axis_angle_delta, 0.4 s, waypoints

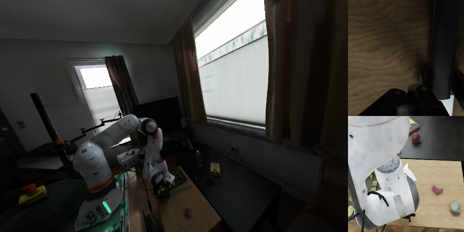R 356 78 43, 0 0 -100, 17 99 0, 23. Camera 255 -620 885, 37 90 -22, 89 -41 -18

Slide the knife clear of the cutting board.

position: 0.2 -0.6 0.4; rotation: 0.00 0.02 1.00 2.1; gripper: 0.0
